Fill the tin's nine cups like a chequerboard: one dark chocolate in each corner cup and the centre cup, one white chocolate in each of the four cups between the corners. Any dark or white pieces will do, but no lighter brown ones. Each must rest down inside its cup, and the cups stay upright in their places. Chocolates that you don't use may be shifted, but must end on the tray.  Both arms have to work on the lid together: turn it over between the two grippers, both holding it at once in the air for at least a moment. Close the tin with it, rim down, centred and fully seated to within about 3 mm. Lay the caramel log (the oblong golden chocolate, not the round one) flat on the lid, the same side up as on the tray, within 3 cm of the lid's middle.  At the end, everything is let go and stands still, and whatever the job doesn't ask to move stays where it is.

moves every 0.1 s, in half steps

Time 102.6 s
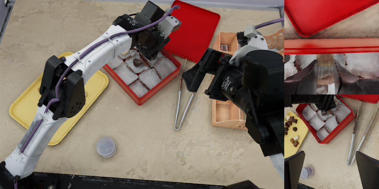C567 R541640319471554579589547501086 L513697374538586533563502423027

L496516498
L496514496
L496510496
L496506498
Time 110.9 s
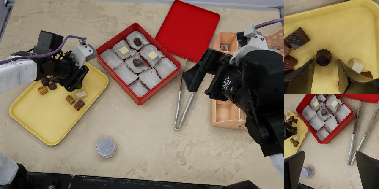C567 R541640319471554579589547501086 L445700349536588532564501423041

L503496514
L503496514
L503496514
L503496514
L503496510
L503496506
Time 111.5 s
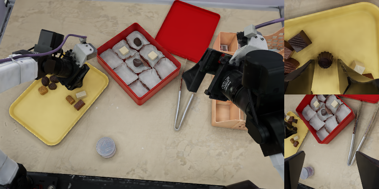C567 R541640319471554579589547501086 L446700350536587532564501423041

L500496504
L500496504
L498496504
L498496502
L498496502
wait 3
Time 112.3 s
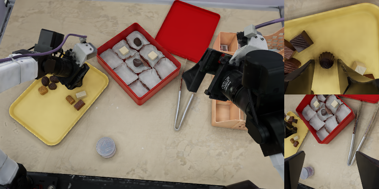C567 R541640319471554579589547501086 L445700350536588533565502424041

hold
hold
L502498498500500498466
L502498500500500498466
L502498498500500498477
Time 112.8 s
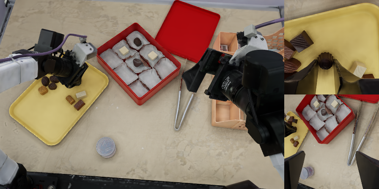C567 R541640319471554579589547501086 L445700350536588533565502424027

L502498498500500498481
L502498500500500498481
L502498500500500498481
L502466498510500497490
L502434498518500494490
L508394499518500494490
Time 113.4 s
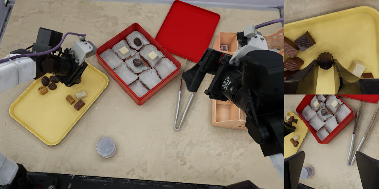C567 R541640319471554579589547501086 L446695352537585537565505424027

L512372495512500495490
L541388492500500496490
L570406495494500497490
L591448487488500497490
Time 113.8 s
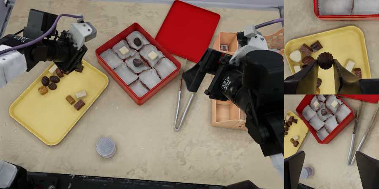C567 R541640319471554579589547501086 L453674355541580543563509423027

L591484485484498498490
L577514489482494500490
L574528495482492502490
L578522501486492499490
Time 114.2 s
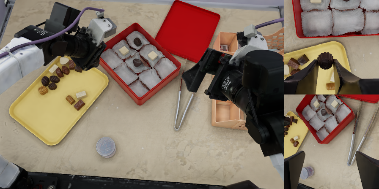C567 R541640319471554579589547501086 L465673354544581538561504421027

L581510506490492499490
L583508510492492497490
L583510510492492497490
L581512508492492499490
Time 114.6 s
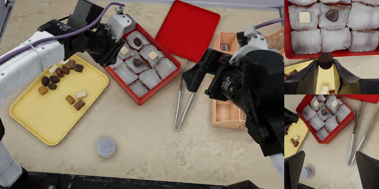C567 R541640319471554579589547501086 L481672356546581536561501421027

L583514506492492499490
L585514506492494499490
L581512506492494499490
L583514508492494499490
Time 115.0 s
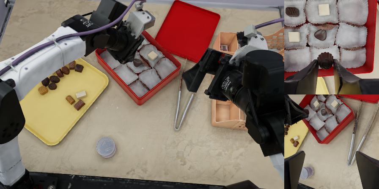C567 R541640319471554579589547501086 L495672358548580535561498421027

L583516506492494499490
L581516506492494499490
L583518504492494501490
L583518504492494501490
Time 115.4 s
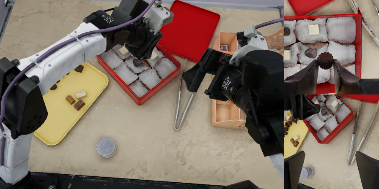C567 R541640319471554579589547501086 L509672361551579534560495420027

L579520503492494501490
L550522497490494503490
L538530494490494505490
L530532497491494507490
